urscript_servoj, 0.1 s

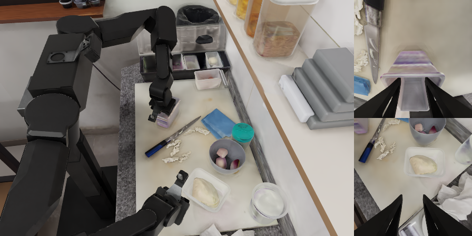R joints -74 90 99 -116 -69 21 30, 304 -329 167, 36 46 -81, 78 -62 -1, 38. L joints 80 -28 -116 114 55 -27 -73, 296 116 79, 10 14 -99, -85 53 -1, 46. Camera 266 -625 922, 7 64 -77, 99 -12 0
servoj([-1.2919, 1.5668, 1.7337, -2.0273, -1.2108, 0.3722, 0.5319]) # right
rq_move(157) # right
servoj([1.3992, -0.4963, -2.0216, 1.9849, 0.9583, -0.4787, -1.2719]) # left
rq_move(137) # left

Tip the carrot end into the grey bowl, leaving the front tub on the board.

rq_move(158) # right
servoj([1.3949, -0.4996, -2.0254, 1.9775, 0.9516, -0.4768, -1.2658]) # left
rq_move(211) # left
